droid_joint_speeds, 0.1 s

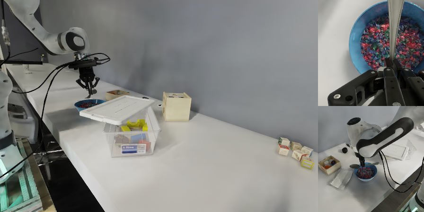R joints 21 -14 4 -143 -12 130 -25, 418 160 127, 7 -14 -99, -85 51 -14, 8. Camera 60 -749 367, 68 66 -32, 71 -71 6

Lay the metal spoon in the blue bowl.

[-0.03, 0.07, 0.01, -0.06, -0.03, 0.13, 0.03, 1.00]
